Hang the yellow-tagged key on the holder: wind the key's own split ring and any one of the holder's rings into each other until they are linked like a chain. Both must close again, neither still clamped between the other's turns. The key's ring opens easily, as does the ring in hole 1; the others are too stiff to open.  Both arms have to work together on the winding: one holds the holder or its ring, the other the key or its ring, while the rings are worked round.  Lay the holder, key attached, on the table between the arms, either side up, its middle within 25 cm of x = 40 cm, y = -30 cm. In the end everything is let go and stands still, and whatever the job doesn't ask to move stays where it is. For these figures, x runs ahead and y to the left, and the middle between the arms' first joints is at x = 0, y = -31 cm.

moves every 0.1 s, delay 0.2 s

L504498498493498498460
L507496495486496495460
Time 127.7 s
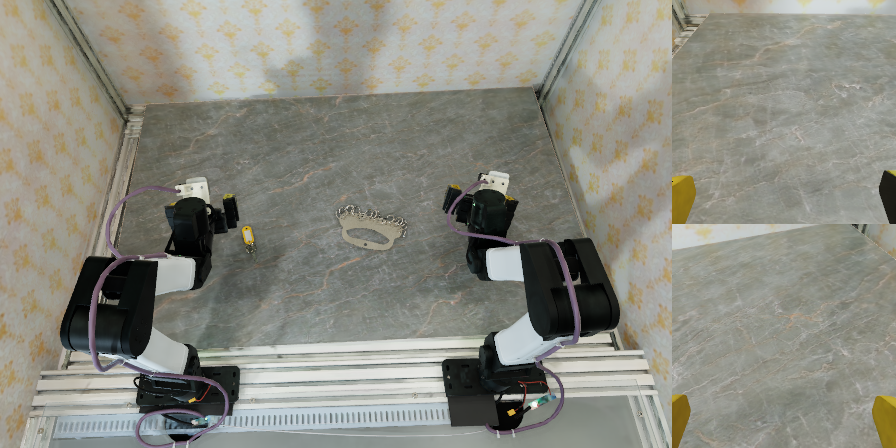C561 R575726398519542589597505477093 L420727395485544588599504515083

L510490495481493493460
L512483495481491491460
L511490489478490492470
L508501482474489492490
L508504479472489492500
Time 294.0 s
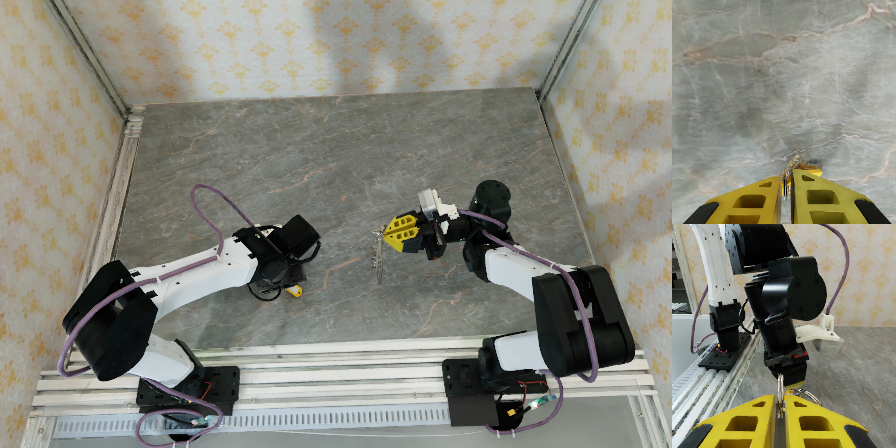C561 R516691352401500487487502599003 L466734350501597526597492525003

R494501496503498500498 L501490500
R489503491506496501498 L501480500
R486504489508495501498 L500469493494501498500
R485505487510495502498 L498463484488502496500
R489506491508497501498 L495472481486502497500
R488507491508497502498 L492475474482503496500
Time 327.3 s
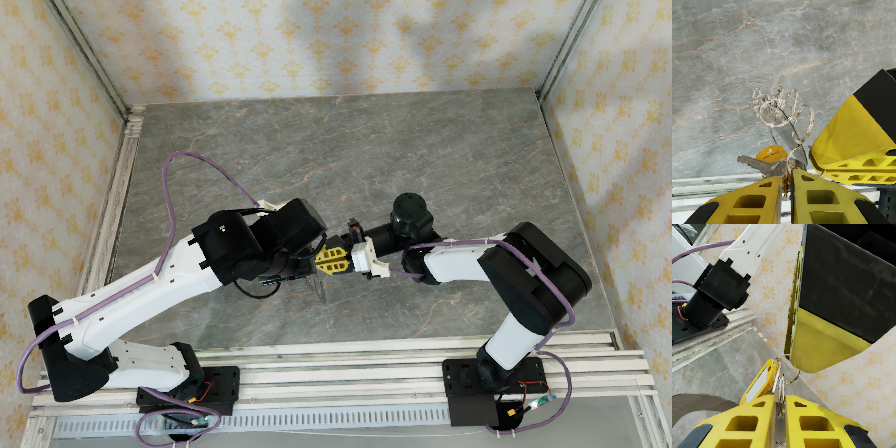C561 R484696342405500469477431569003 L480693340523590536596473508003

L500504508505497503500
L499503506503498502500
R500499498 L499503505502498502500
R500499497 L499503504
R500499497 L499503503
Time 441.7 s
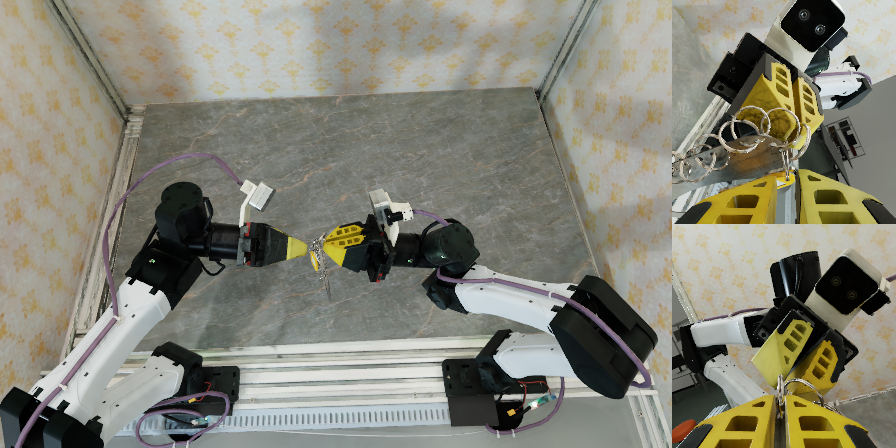C561 R489666336404471494483538591003 L484667334599508492503412452008

hold
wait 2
L500499499
L501499499
L502499499
L502499499
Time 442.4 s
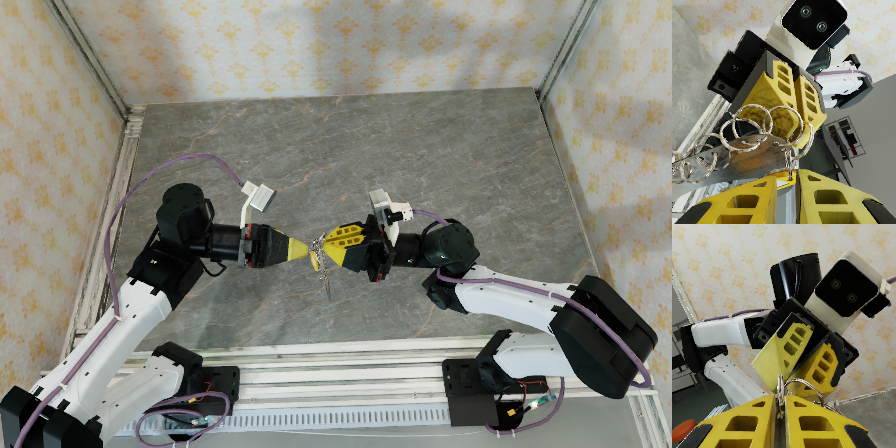C561 R489666336404471494483538591003 L484667334599508492503412452008

L502499498
L502499498
L501499498
hold
hold
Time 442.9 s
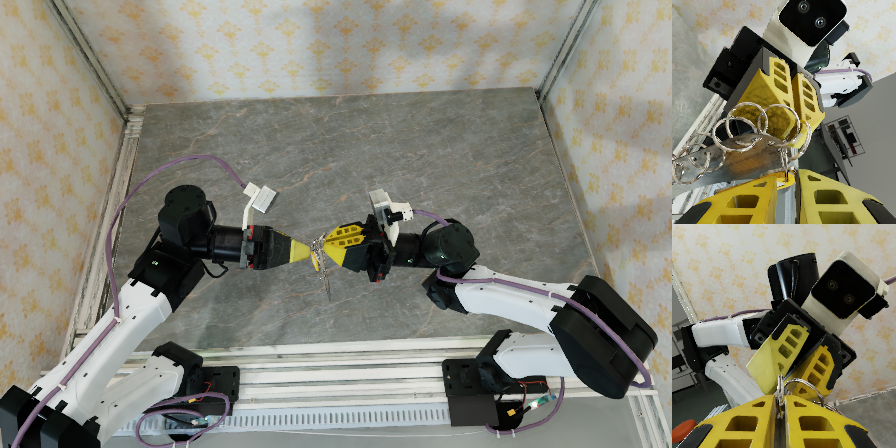C561 R489666336404471494483538591003 L485667333599508491503412452008

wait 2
L501500501
L502499502
L503500501
L503501501
L503501502
L502501502
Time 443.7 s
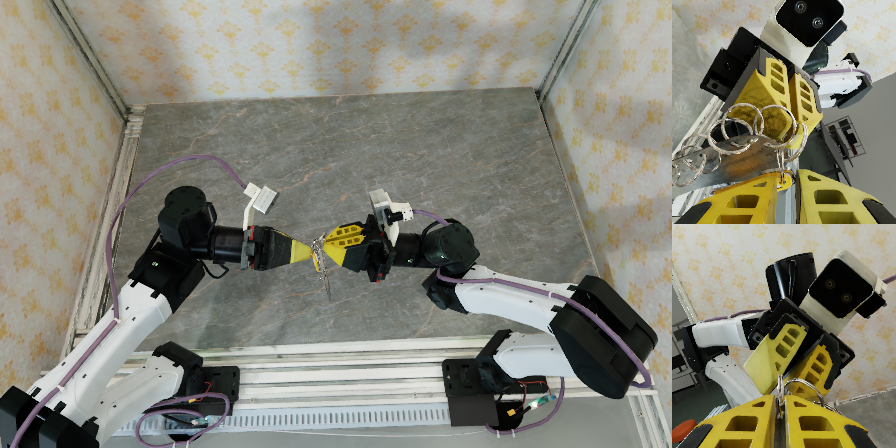C561 R489666336404471494483538591003 L485667333599507492502413451008

L501501502
L501502502
L501502502
L501501502
L501502502
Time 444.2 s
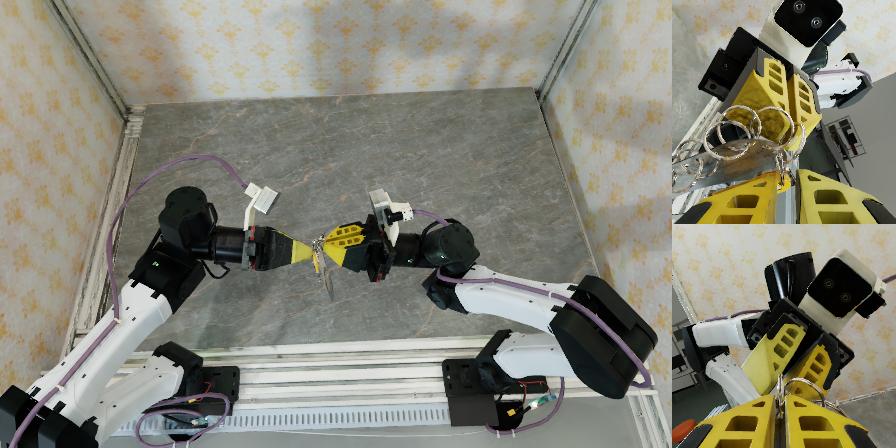C561 R489666336404471494483538591003 L485667333599507492502413451008

L501502502
hold
hold
hold
hold
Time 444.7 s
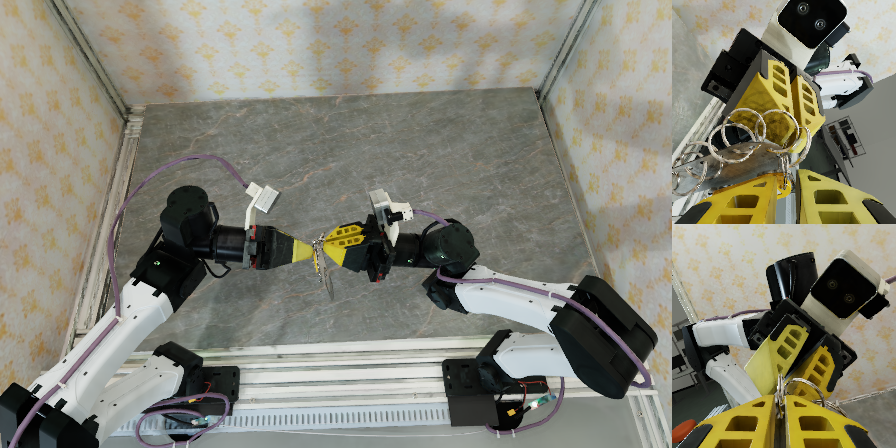C561 R489666336404471494483538591003 L486667333599508492503412452008

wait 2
R500502498500497498498
R499503496500493496498
R499503495500491495498
R498502497500490495498
R497500498499490494498
R496499500499490494498
R495501501498490494498
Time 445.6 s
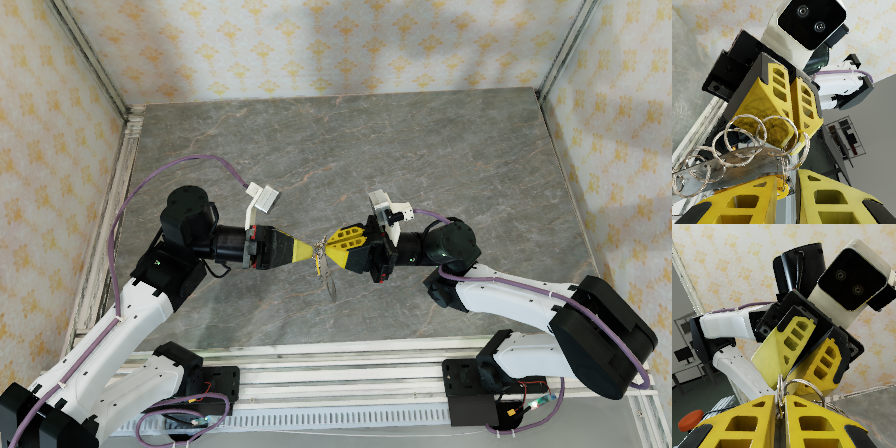C561 R490666334404473487478537590003 L486667333599508492503412452008

R495503502498490493498
R494504503497490492498
R495503503498490493498
R495504503497490492498
R495506504497490492498
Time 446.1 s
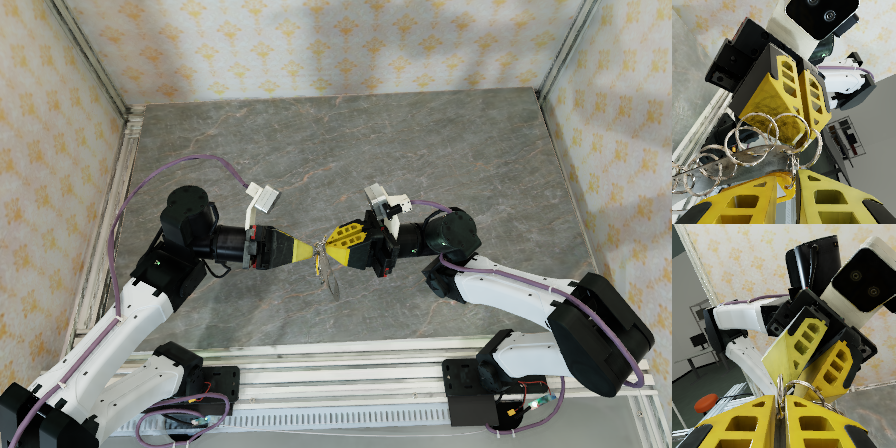C561 R490665334405477479472536589003 L486667333599508492503412452008

R495503505497492493498
R494502508497494494498
R495502507497495495498
R495503507496497495498
R495504506496498496498
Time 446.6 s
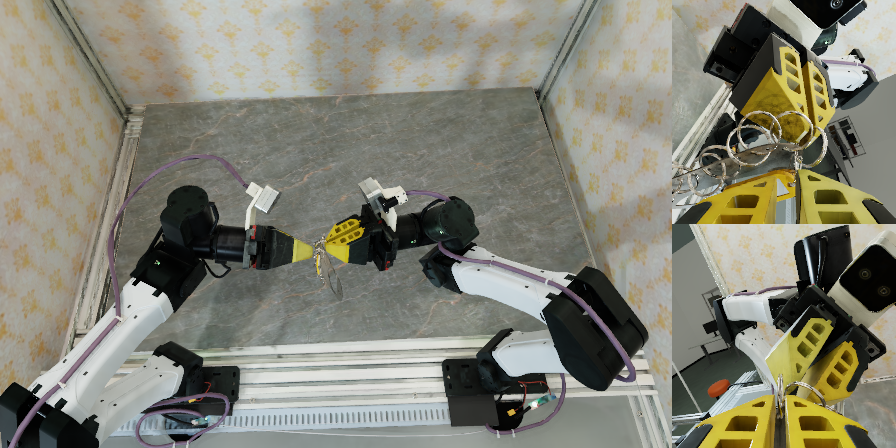C561 R490664335406480472467536587003 L486667333599508492503412452008

R495504506496498496498
R495504506496498496498
R495504506496498496498
R496504506496499497498
R497504505497500498498
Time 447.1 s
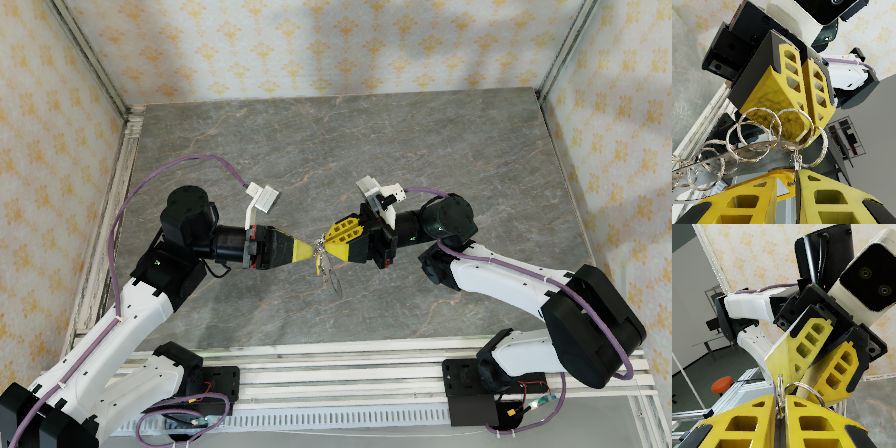C561 R490664335406482470466537586003 L486667333599508492503412452008

R498504504497500498498
R498503504
R498502503
hold
hold
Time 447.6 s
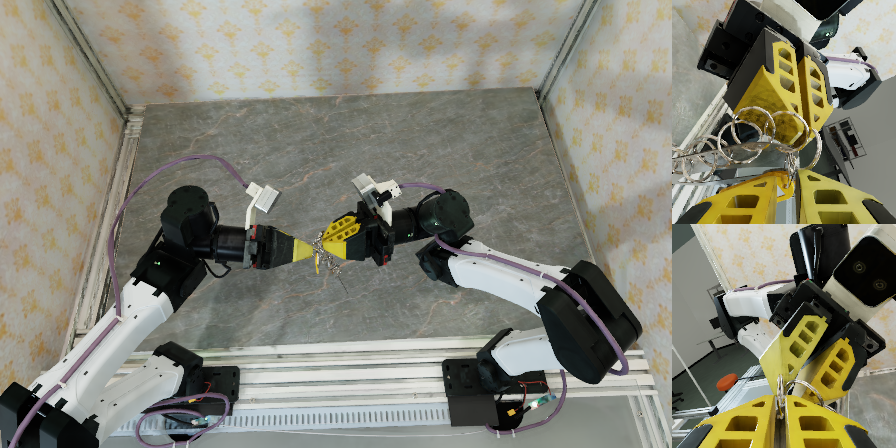C561 R489665336406483470465540585003 L486667334599508493503412452008

L499499499
L499499499
L500499499
L500499499
L500499499
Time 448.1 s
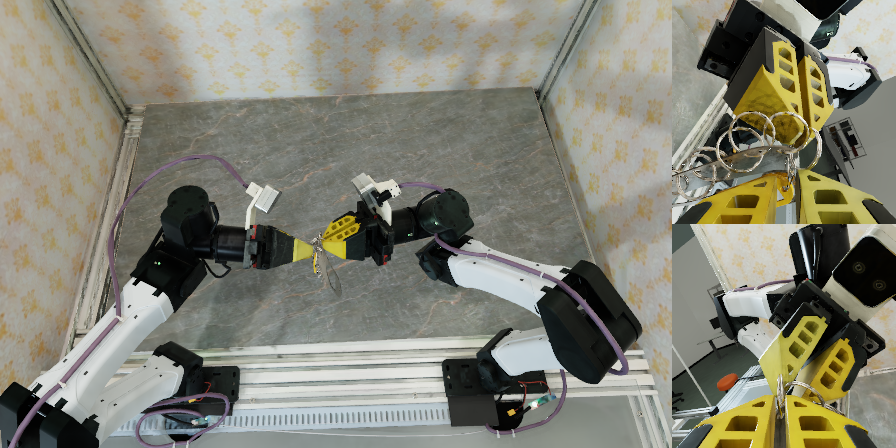C561 R489665336406483470466540585003 L486667334599508493503412452008

L500497498503503498500
L500495497506505496500
L500496497507505496500
L500496496508505495500
L500496496509505495500
L500496496509506495500
L500496496509506495500
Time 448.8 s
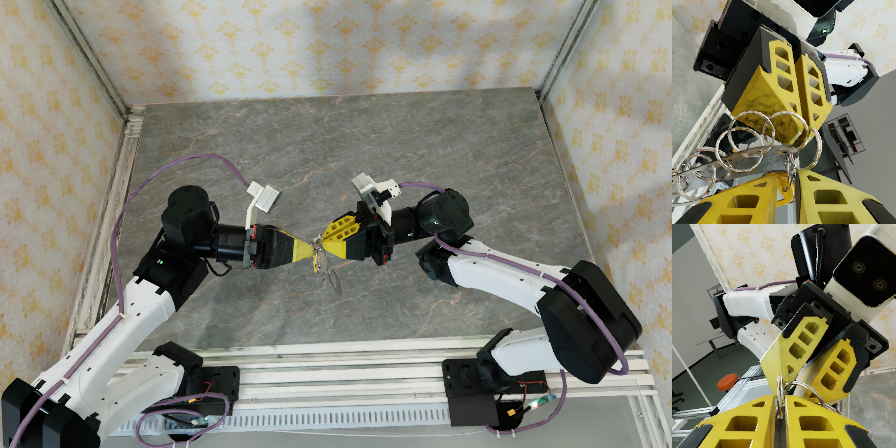C561 R489665336406483470466541585003 L486668334599506490500414449008

L500496496510506495500
L500498497508505496500
L500500497506504497500
L500500497505503498500
L500500497504503498500
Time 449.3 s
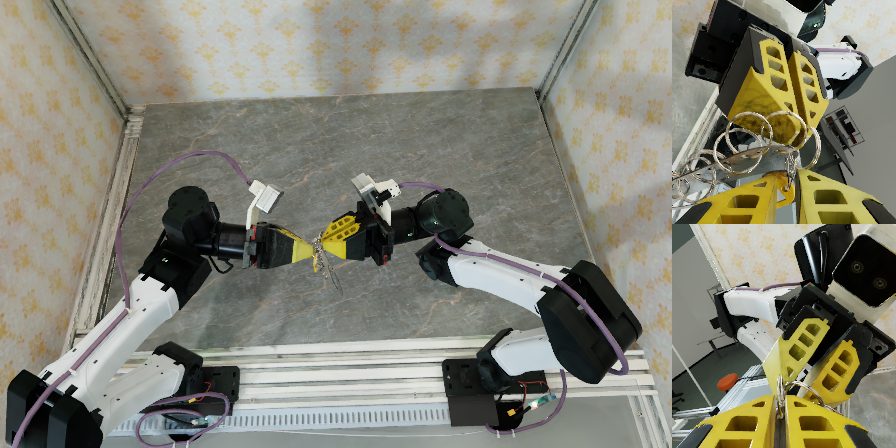C561 R489665336406483470466541585003 L486668334599503486495417445008

L500500497504503498500
L500500497504503499500
L500500497503502499500
L500499497503502499500
L500499498
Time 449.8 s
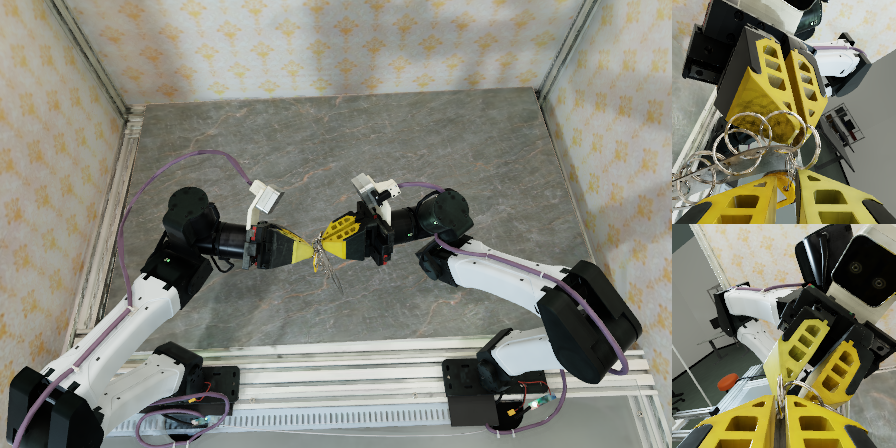C561 R489665336406483470466541584003 L486668334599502485494418443008

L500499498
R501499497
R502498496
R502498496
R502498496
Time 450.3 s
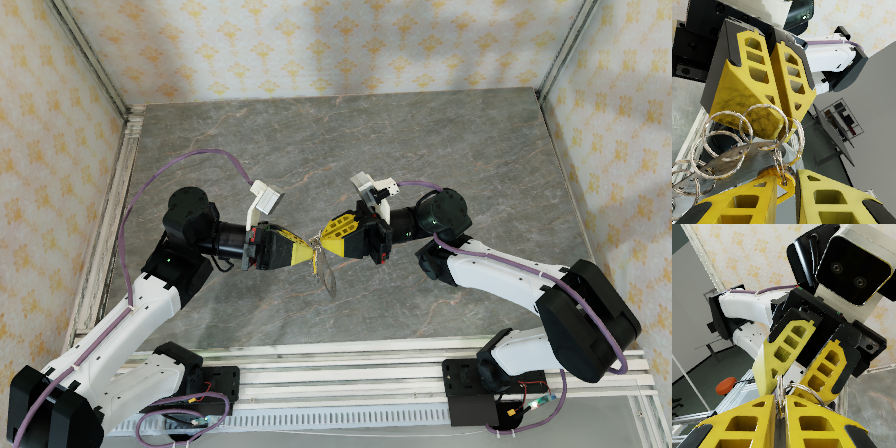C561 R488666337405483472468543584003 L486668333599502483492419441008

R502498496
R502498496
R502498496
R502498496
R502499496
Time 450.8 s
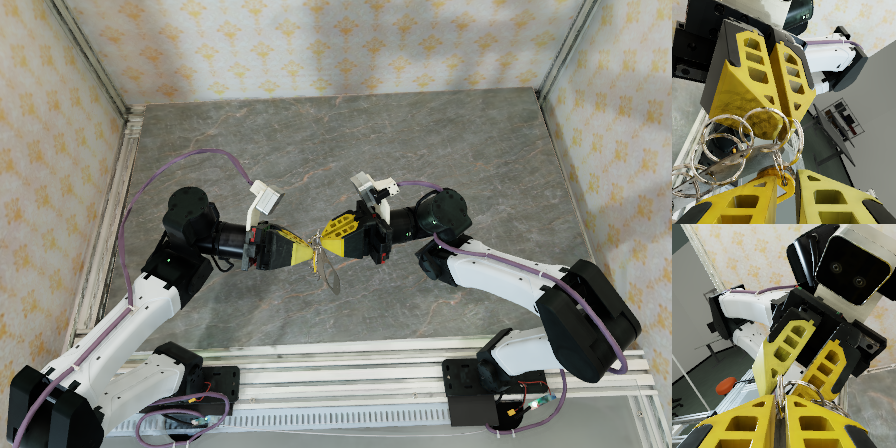C561 R488666337405483472468543584003 L486668333599502483492419441008

R502499496
R501499497
R501499498
R501499498
hold
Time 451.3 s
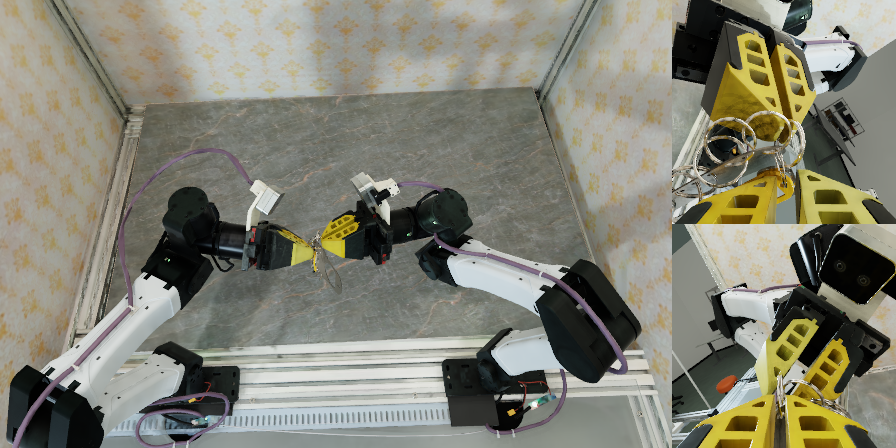C561 R489665336406483471466542584003 L486668333599502483491420441008

hold
hold
hold
hold
hold
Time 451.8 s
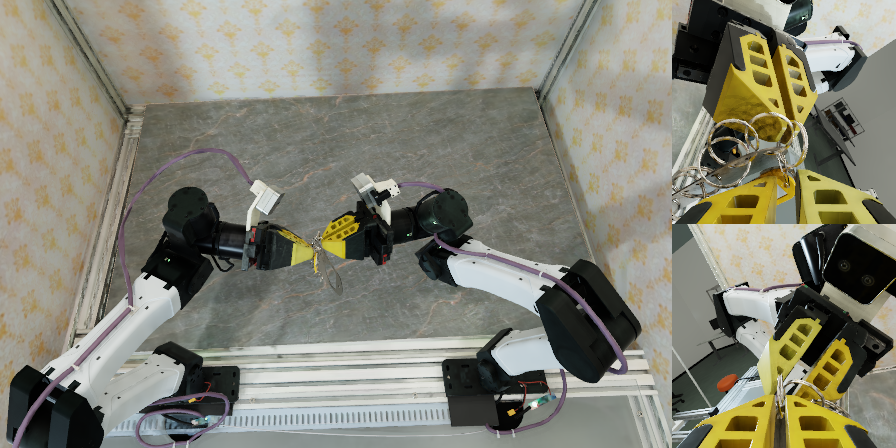C561 R489665336406483470466541585003 L486668333599502483491420441008

hold
hold
hold
hold
hold
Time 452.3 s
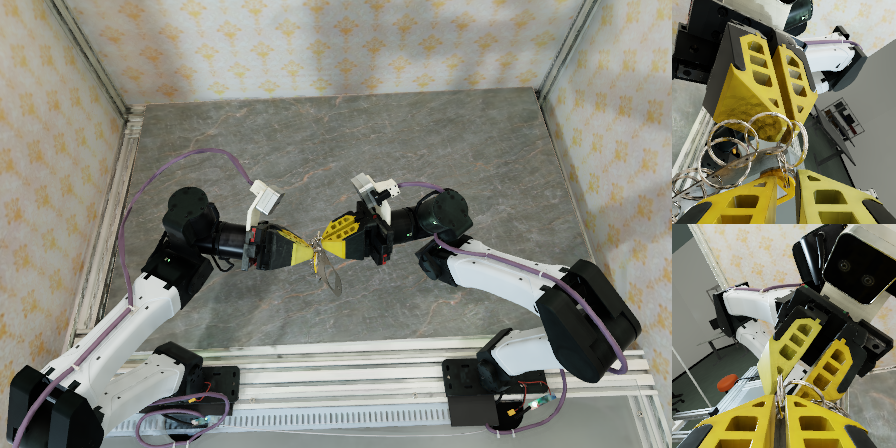C561 R489665336406483470466541585003 L486668333599502483491420441008

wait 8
R499503500499499497498
R499506499498496495498
R499506500497495493498
R499506500498495493498
R498504501498494493498
R498502501499494493498
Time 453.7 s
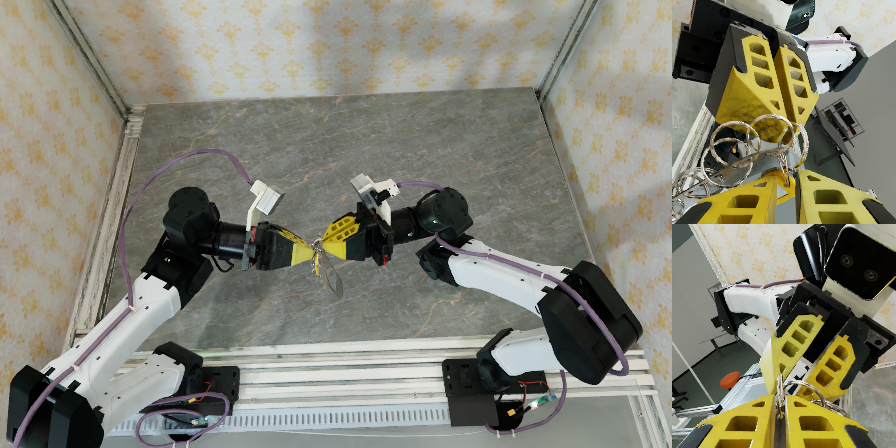C561 R489666336406486468466544583003 L486668333599502483492419442008

R498502501499494493498
R498502501499494493498
R499499501500495495498
R499496502500496496498
R499496502501497497498
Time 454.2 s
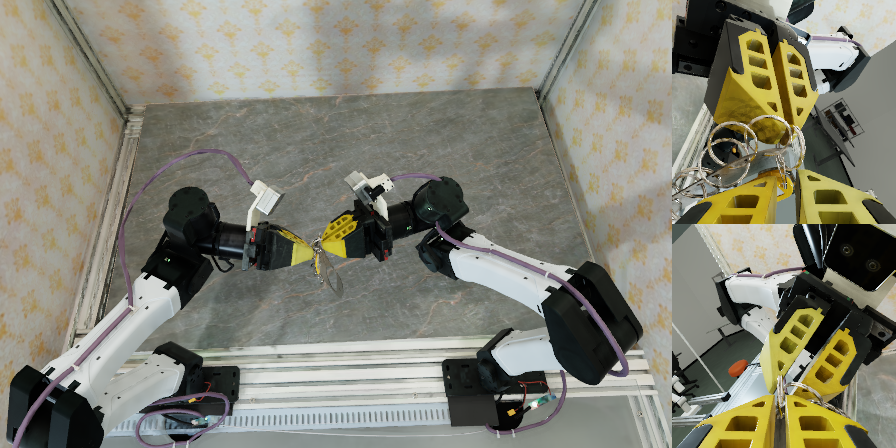C561 R489666336407491464464546581003 L486668333599502483492419442008

R499496502501498498498
R499497501
hold
R500497500
R500497500
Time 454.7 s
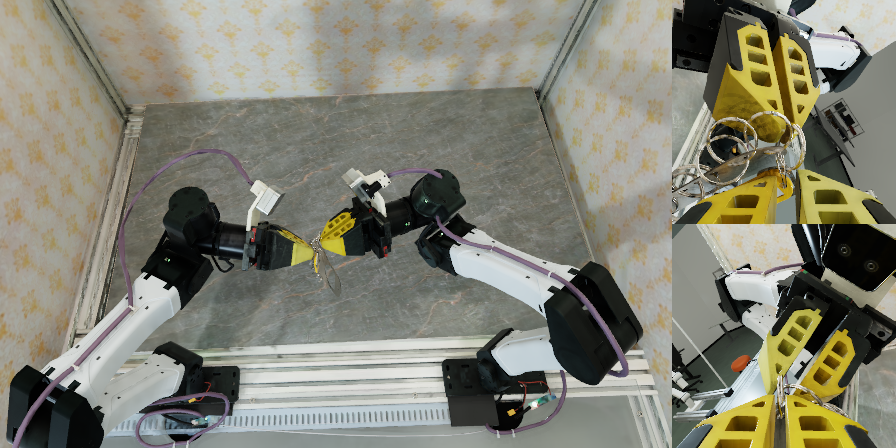C561 R488666336407493463464547580003 L486668333599502483492419442008

R500498500
hold
hold
hold
hold
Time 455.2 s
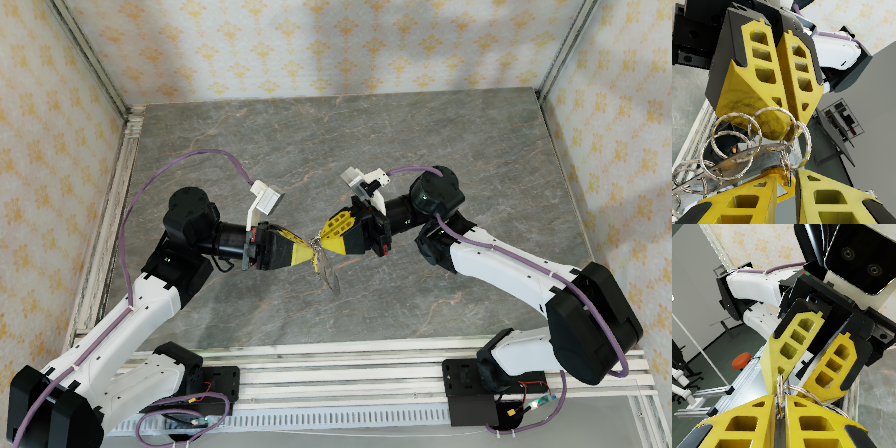C561 R489665336408494461463547580003 L486668333599502483492419442008

hold
L500500500500500500495
L500500500500500500495
hold
hold
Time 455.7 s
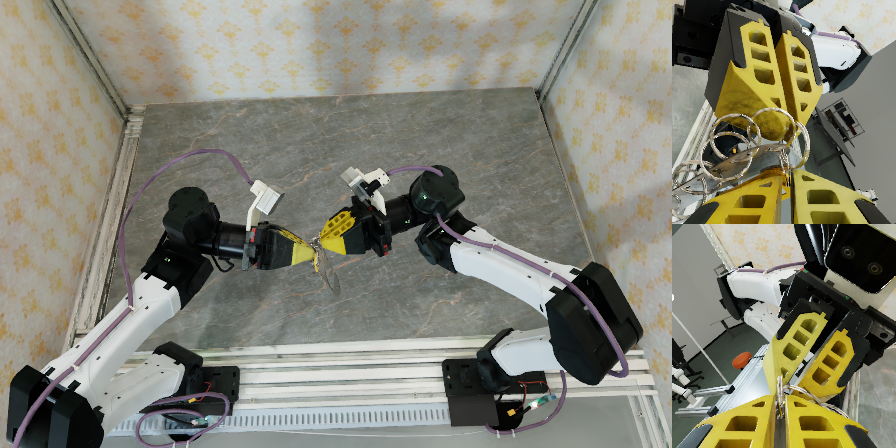C561 R489665336408494461463547580003 L486668333599502483492419441003

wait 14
R500499500503501502498 L500500500498499501500
R500498499507501503498 L500500499497499501500
R501498499509502504498 L500500499496499502500
R501497498511503505498 L500499498496499502500
R502496498511503505498 L500498498495498502500
R502495497511504506498 L500497498494498503500
R503494497511505506498 L500496498493497503500
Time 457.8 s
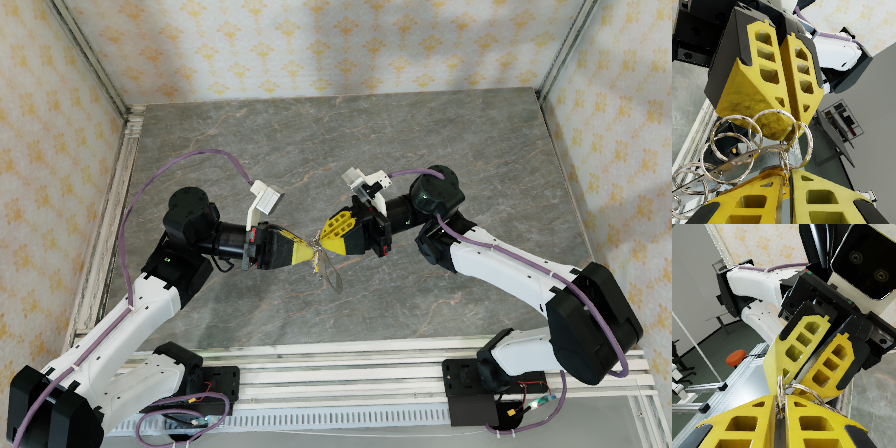C561 R489665336408494461462538584003 L486668333599502484493418443003

R503494497511505506498 L500495498492497504500
R504495498511506506498 L500496498491497504500
R504496498510507505498 L499497499490496504500
R503498499509508505498 L499499500489496505500
R503498499509508504498 L499498500489495505500
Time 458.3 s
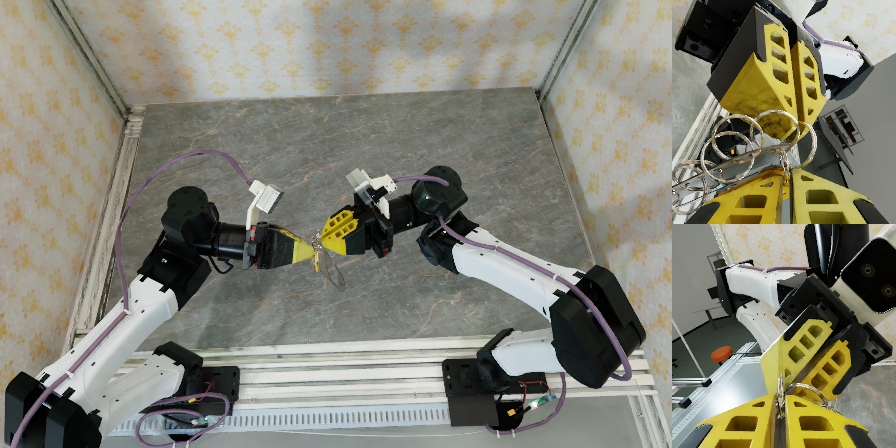C561 R489664336407493464463527589003 L486667333599504488497415447002

R503499500509508504498 L498499501488494505500
R503500500509508504498 L498499501488493506500
R503501501508509503498 L498501502488493506500
R503502502507509503498 L498501503488492506500
R503503503507509502498 L497502504488491506500
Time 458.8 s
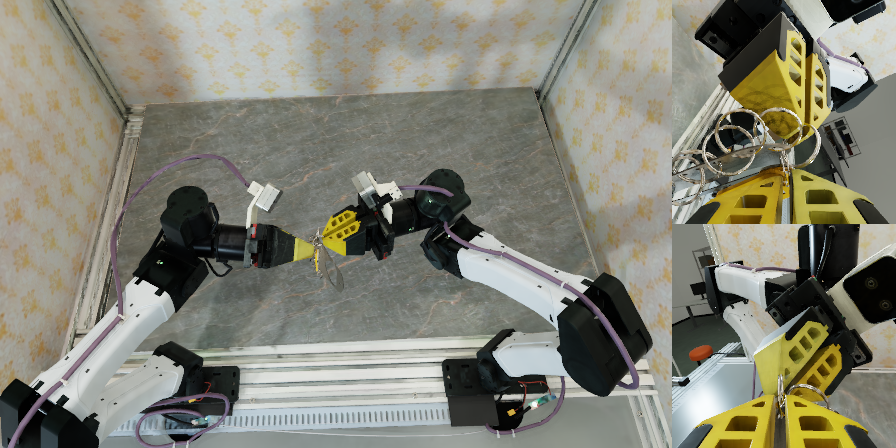C561 R489664337405493470469518593003 L486666334600507493503411455002

R502504503506510502498 L497503505488490507500
R502504504506510501498 L496503506488490507500
R502505505506511501498 L496504506488490507500
R502506506505511500498 L495505507489489507500
R501508506505511500498 L495506507490489507500
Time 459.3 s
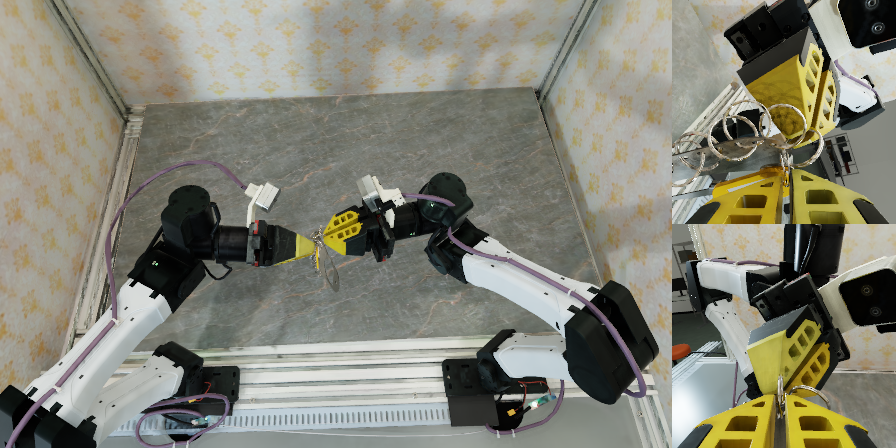C561 R489665339403493477476512596003 L486667336599512500511407465002

R501508507504511499498 L495506508491488507500
R501509507504511499498 L495506508491488507500
R501509507504511499498 L494506508492488507500
R501509506504511498498 L494506508493489507500
R501509505504510498498 L494506507494489507500
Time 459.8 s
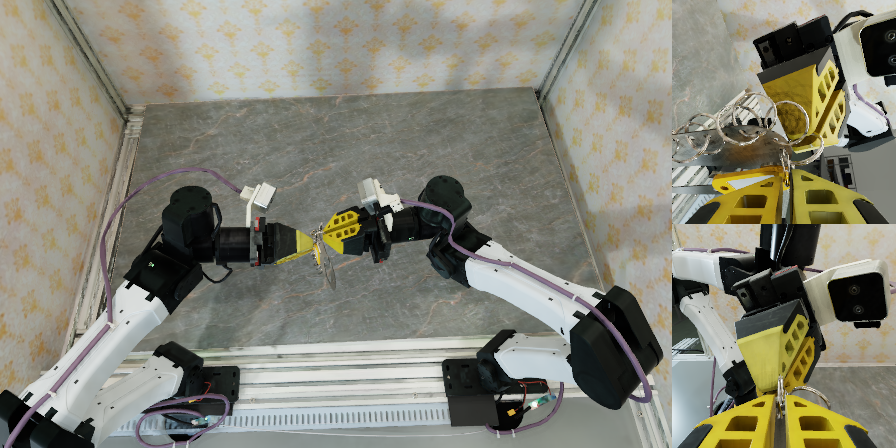C561 R489669342401497488487509599003 L485670339598519511521405477002

R501509505503509498498 L495505506494490507500
R501507503503507499498 L495504504496492506500
R501507503502507499498 L495504505496492506500
R501508503502508498498 L495504505496492506500
R501507502502507498498 L496503504497493505500
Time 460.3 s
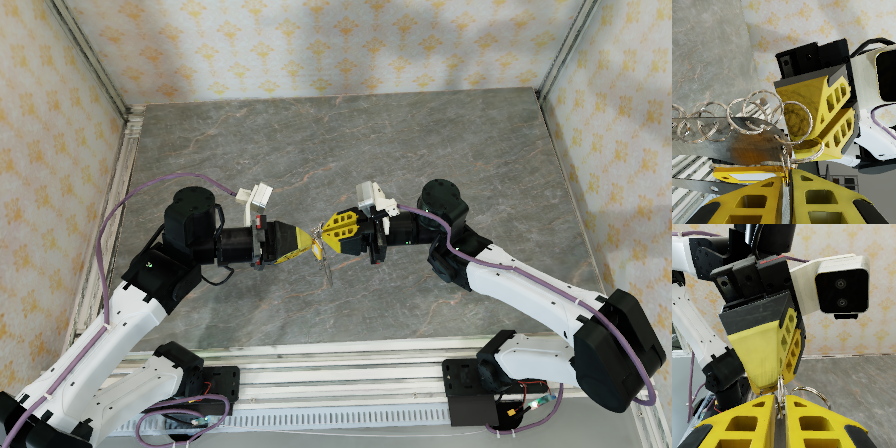C561 R488671344400500495495508600003 L485673341595526517528406483002

R501506500502506499498 L497501503498494504500
R501505499502505499498 L497500503498495504500
R501503499501504500498 L497499502499496503500
R502502498501503500498 L497497501499497502500
R502501498 L498497501499497501500
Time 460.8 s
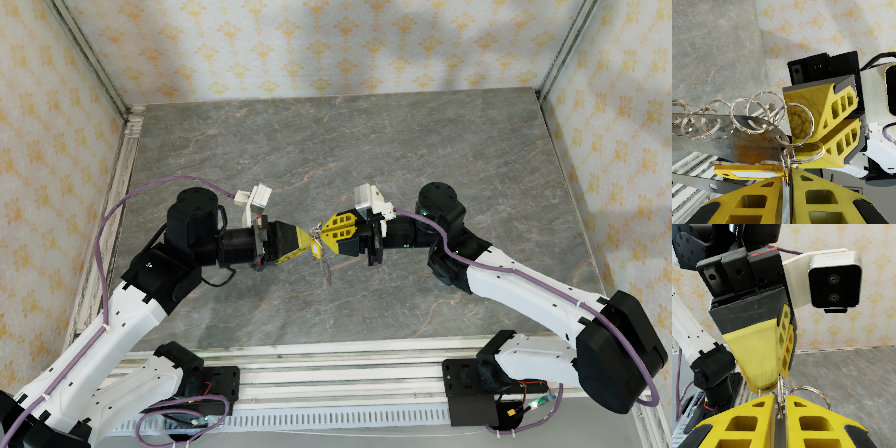C561 R488673344400502499499507600003 L484674341593529521532406486002

R502501497 L498497500
R502501498 L498497500
R502502499 L498498501
R501501499 L498498501
L498498501
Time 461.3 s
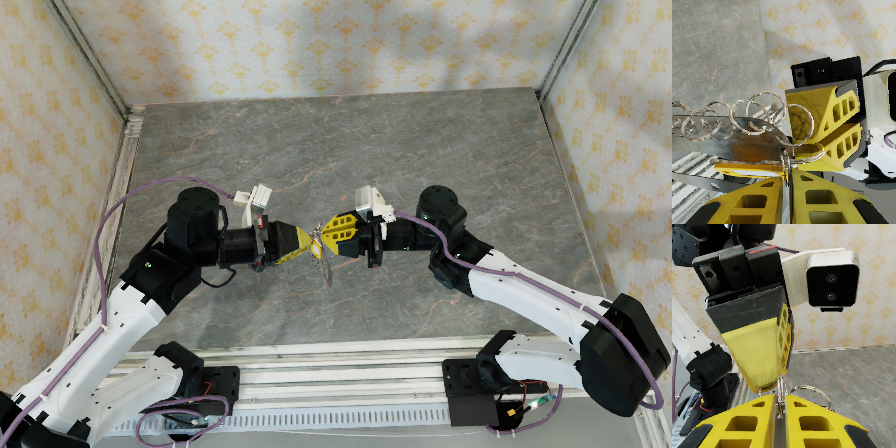C561 R488673344400502501501506600003 L484674341593531521533407488002

L499497500
L499498501
L499498501
L499498501
L499498501
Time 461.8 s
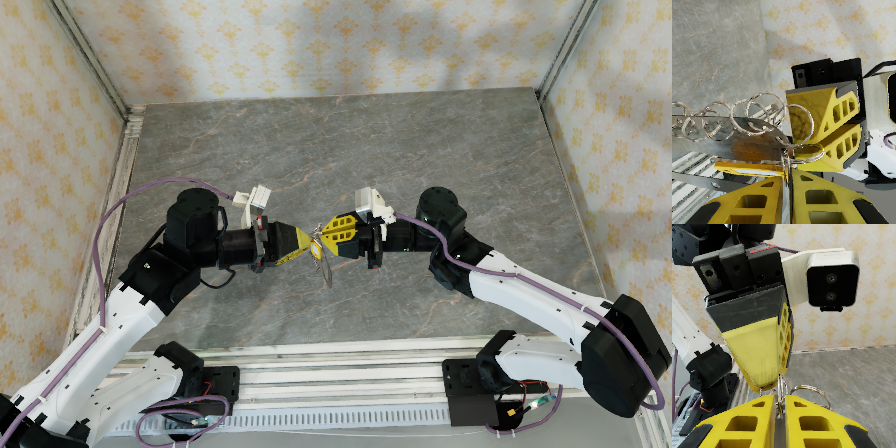C561 R488673343400502501501506600003 L484674341593531521534406488002

L500498501
L500498501
L500498501
L500498501
L500498501
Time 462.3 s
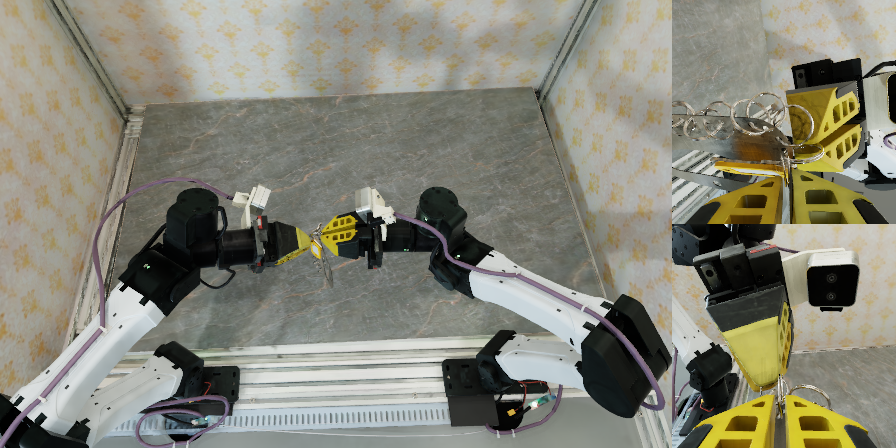C561 R488673343400502501501506600003 L484674341593531521534406489002

L500498501
hold
hold
hold
hold
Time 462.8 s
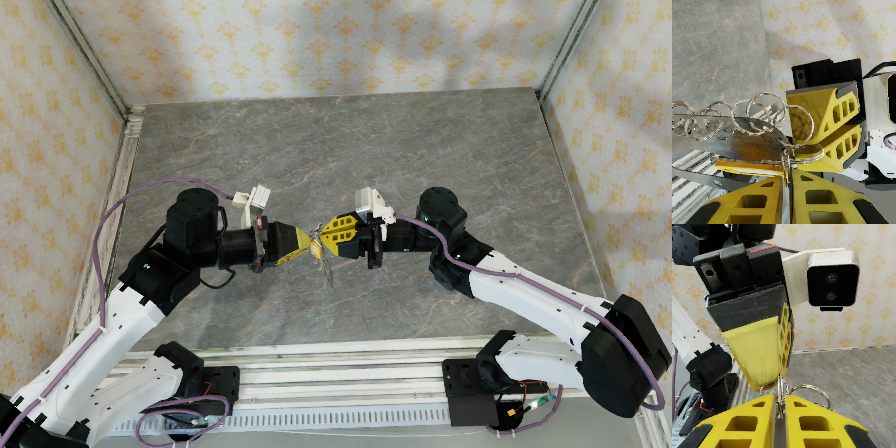C561 R488673343400502501501506600003 L484674341593531522534407489002

hold
hold
hold
hold
hold
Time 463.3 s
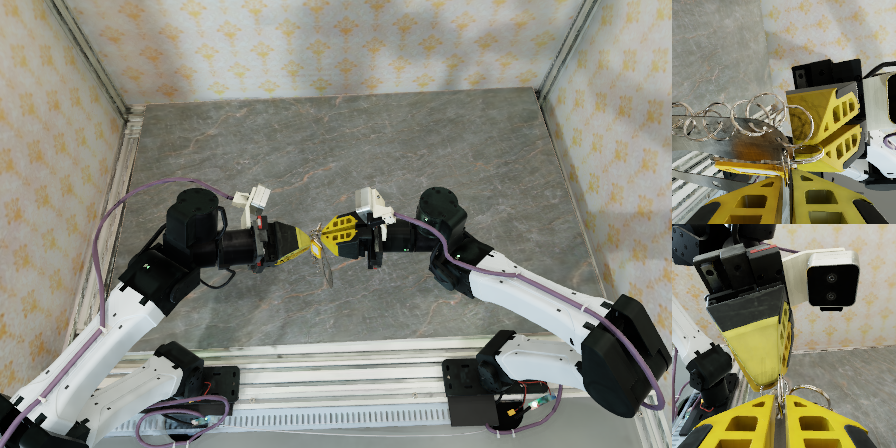C561 R488673343400502501501506600003 L484674341593531522534407489002

hold
hold
hold
hold
hold
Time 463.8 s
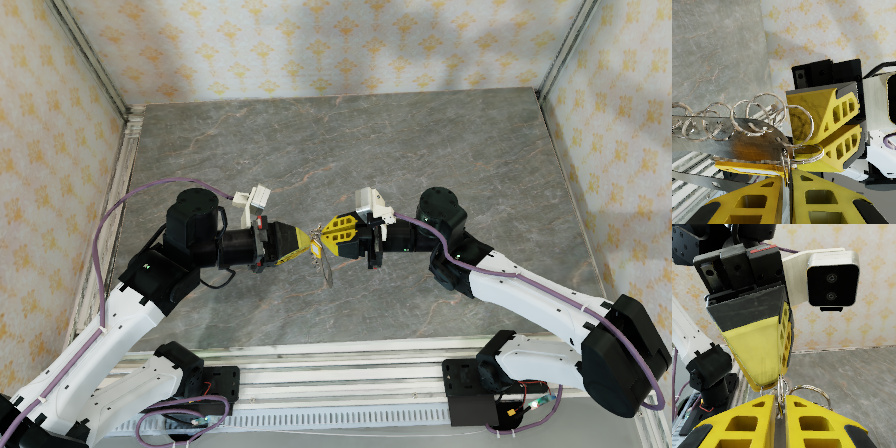C561 R488673343400501501501506600003 L484674341593531522534407488002

hold
hold
hold
hold
hold
hold
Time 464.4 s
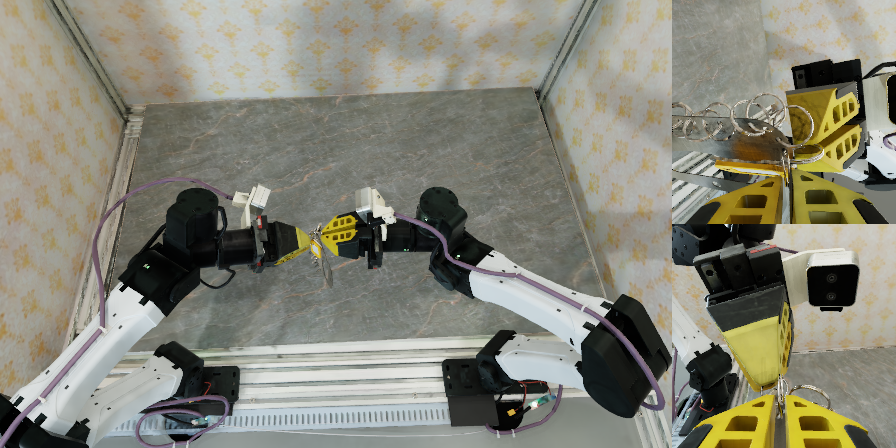C561 R488673343400501501501506600003 L484674341593531522534407488002

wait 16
R500502502501502500498 L500498504504498500500
R501502504503504500498 L499497508506495500500
R501502505503506500498 L499497509508493500500
R501503506503507499498 L499498510510492500500
R501505505503507498498 L499499510510491500500
R501507506502508498498 L498501510511490500500
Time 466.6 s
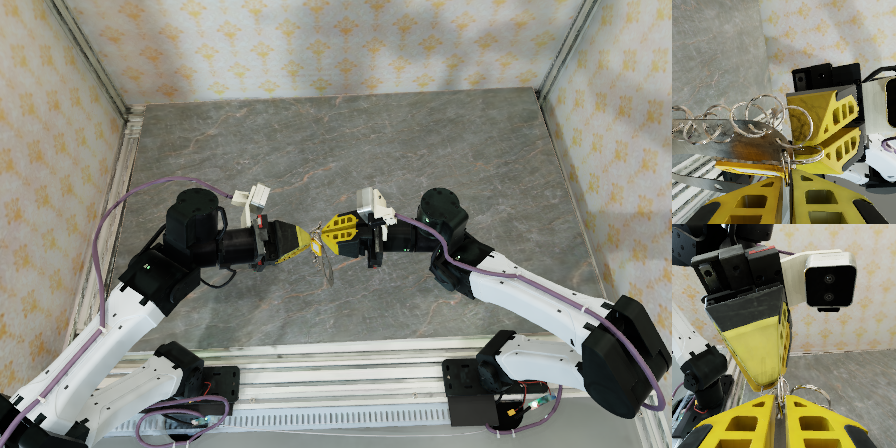C561 R489672344400500504504501600003 L484672342592529526534407485002

R500510507501509497498 L498503510511490500500
R500511507500509497498 L497504511511489499500
R500510508500510497498 L497503512511489499500
R501509508500510497498 L497502512512489499500
R501509508500510497498 L497502512512489499500
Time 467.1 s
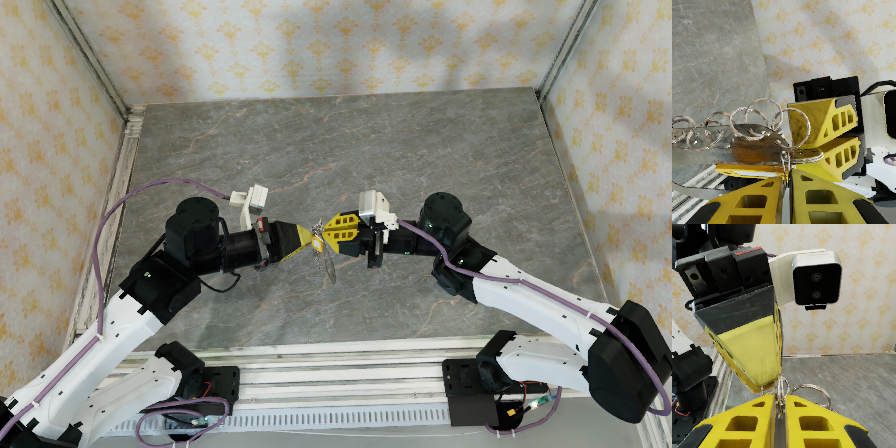C561 R489672345400499510510496599003 L485673343590527533534408480002

R500509508500510497498 L497502512512488498500
R500510507499510497498 L497502512512488498500
R500510507499510497498 L496502512512488498500
R500509507499510497498 L496501512512488498500
R500509506499510497498 L496500511512488498500
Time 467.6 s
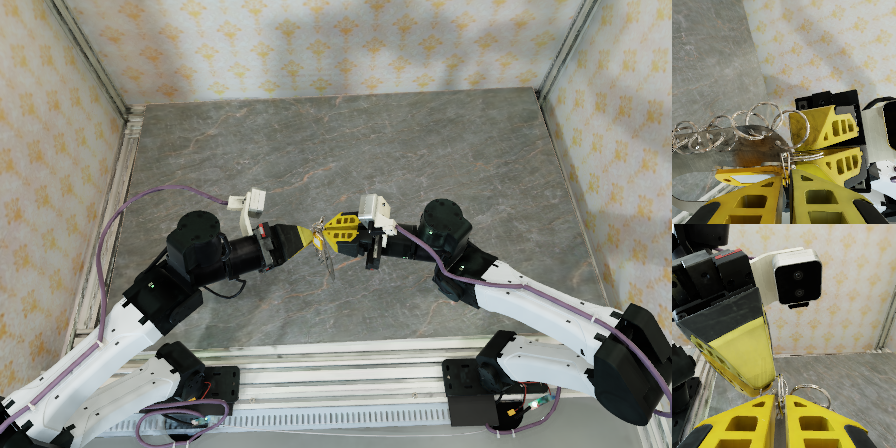C561 R489672346402499518518492598003 L485673344588521543534410474002

R500509505499509497498 L496501510512488498500
R500510505498509497498 L496501510511488498500
R499510505498508497498 L496502510511489498500
R499510504498508497498 L495502509510489498500
R499509503498507497498 L495502508510490498500
